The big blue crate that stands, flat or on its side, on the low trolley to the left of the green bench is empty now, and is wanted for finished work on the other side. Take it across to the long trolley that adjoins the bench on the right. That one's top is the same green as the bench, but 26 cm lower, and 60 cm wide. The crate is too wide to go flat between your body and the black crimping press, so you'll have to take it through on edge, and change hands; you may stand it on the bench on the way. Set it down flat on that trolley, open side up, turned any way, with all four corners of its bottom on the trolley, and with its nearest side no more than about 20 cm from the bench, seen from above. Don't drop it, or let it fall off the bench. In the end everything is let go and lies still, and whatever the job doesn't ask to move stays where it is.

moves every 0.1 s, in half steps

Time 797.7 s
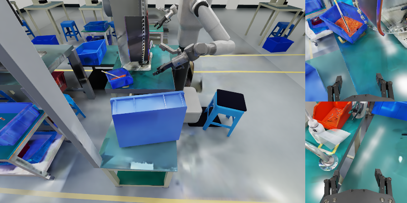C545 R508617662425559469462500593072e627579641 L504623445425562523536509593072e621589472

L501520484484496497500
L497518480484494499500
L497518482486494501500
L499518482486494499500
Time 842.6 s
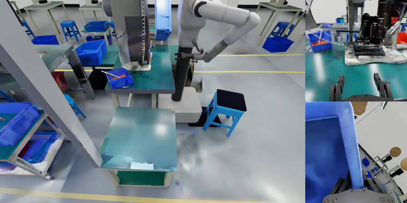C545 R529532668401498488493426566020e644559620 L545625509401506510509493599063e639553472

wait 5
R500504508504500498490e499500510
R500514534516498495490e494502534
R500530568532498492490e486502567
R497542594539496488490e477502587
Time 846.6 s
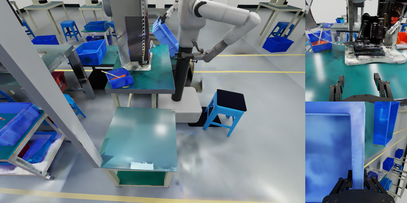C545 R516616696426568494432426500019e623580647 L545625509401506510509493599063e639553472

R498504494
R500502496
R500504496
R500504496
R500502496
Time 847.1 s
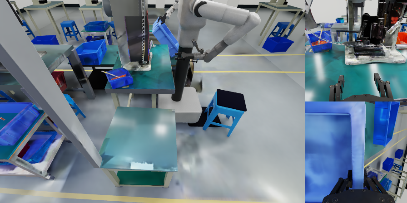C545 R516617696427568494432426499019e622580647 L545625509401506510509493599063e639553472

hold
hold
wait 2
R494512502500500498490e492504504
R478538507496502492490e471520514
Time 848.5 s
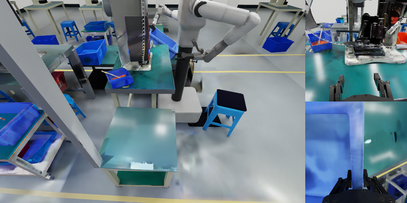C545 R492643702456590498411456506020e587591660 L545625509401506510509493599063e639553472

R488500509502500494490e478496507
R498500504
hold
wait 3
R502514504500502496490e494502498
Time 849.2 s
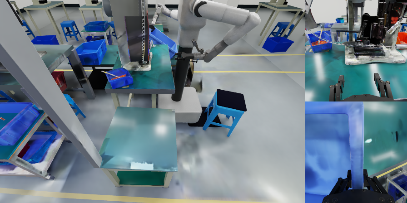C545 R490643703458591499409458506021e584590661 L545625509401506510509493599063e639553472

R508550506499506490490e479514489
R514598501497508482490e461528476
R517638477493506472490e440536465
R513654449490502466490e424536458
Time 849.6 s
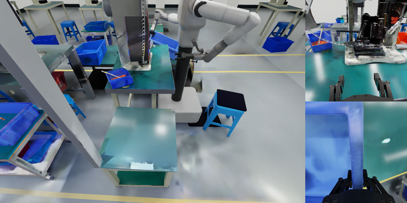C545 R494665703474596500404474510019e574595656 L545625509401506510509493599063e639553472

R502648424490496466490e413530452
R495630408490488466490e411522453
R489602404492484470490e416512458
R488568419495484476490e432504466
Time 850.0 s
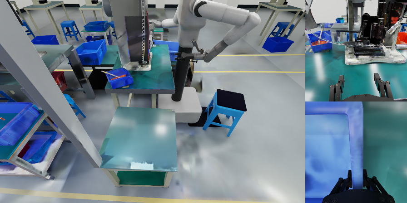C545 R495689688497600496400498503019e559599648 L545625509401506510509493599063e639553472

R489538446497488486490e457500478
R493514476498494494490e481500491
R495502490
R498500494
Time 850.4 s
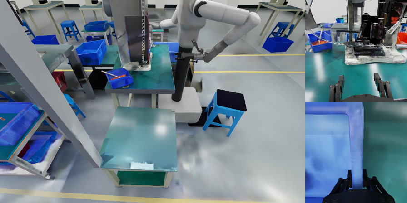C545 R494692684502600495400502499019e554599646 L545625509401506510509493599063e639553472

R500502496
R500502496
R500502496
R500502496
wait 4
R498504498
R498506498
R500508500
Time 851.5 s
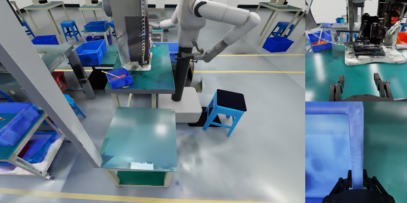C545 R494693683502600494400502499019e553599645 L545625509401506510509493599063e639553472

R500508500
R500508502
R500506502
R500506504
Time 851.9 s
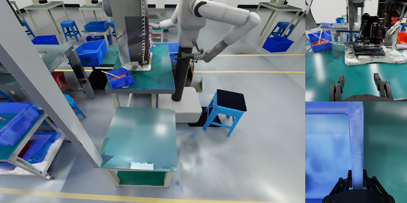C545 R493695682502600494400502498018e553599645 L545625509401506510509493599063e639553472

R502506504
R502506506
R502506506
R502508506
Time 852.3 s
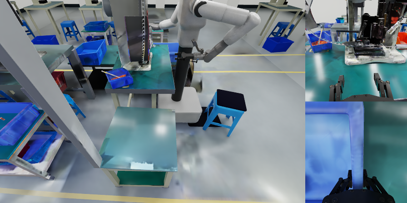C545 R493696682502600494400502498019e552598646 L545625509401506510509493599063e639553472

R504508506
R500500500
hold
hold
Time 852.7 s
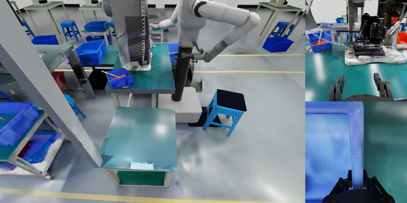C545 R493696682503600494400502498019e551598645 L545625509401506510509493599063e639553472

hold
hold
R500500502498500500538
R500500502498500500538
R502500502500500500531
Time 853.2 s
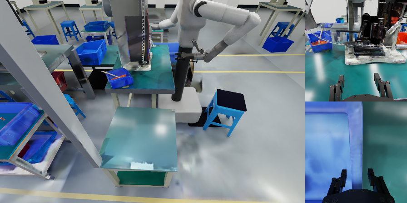C545 R493696682502600494400502498049e551598646 L545625509401506510509493599063e639553472

R502502500500500500511
hold
hold
hold
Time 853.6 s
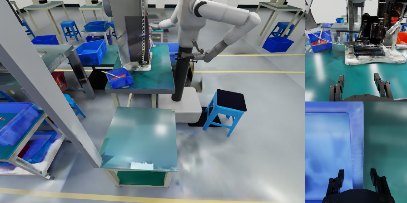C545 R493696682502600494400502498055e552598646 L545625509401506510509493599063e639553472

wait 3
R500472502
R500444506
R499418514
R501406516
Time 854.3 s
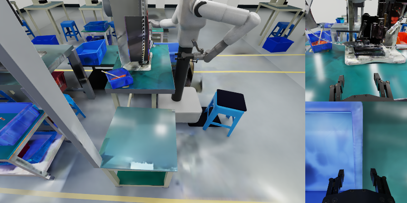C545 R493686683503600493400503498055e555599646 L545625509401506510509493599063e639553472

R499414518
R524426529508494492500e552412615
R525464523508494492500e523448559
R513492511504496496500
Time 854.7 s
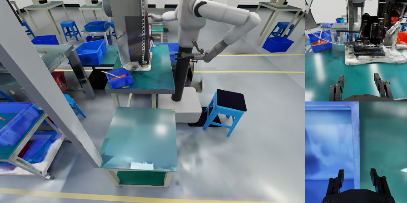C545 R493671686502600493400502498055e564587664 L545625509401506510509493599063e639553472

R506504498
R502502500
hold
hold
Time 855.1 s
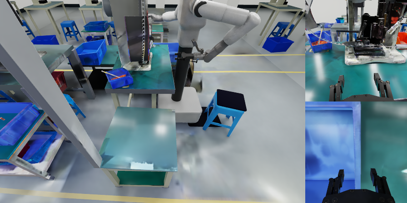C545 R493672686502600493400502498055e564587664 L545625509401506510509493599063e639553472

hold
hold
hold
hold
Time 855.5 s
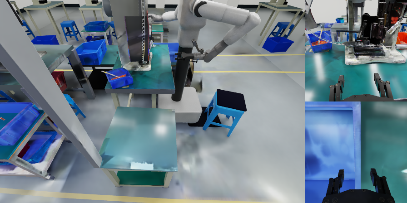C545 R493672686502600493400502498055e564587664 L545625509401506510509493599063e639553472

hold
hold
hold
hold
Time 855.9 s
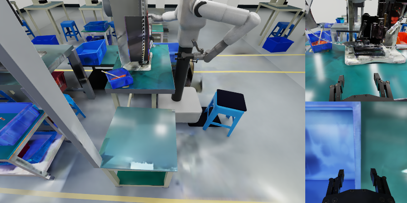C545 R493672686503600493400502498055e564587664 L545625509401506510509493599063e639553472

done
